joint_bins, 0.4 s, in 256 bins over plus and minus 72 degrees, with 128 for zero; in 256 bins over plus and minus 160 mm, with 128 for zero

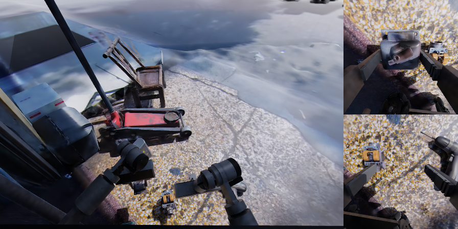R joints 110 -110 -112 -83 -14 94 13, 412 -71 214, 26 5 -97, 19 -98 0, 78. L joints -100 -107 129 -85 7 103 -51, 451 165 179, 1 0 -100, 20 -98 1, 58. Torso joints 89. Base. Camera 145 -1 941, 71 2 -70, 1 -100 -2

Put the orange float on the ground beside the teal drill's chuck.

135 110 120 159 119 114 145 213 128 137 121 121 123 130 135 97 128 128 128 128
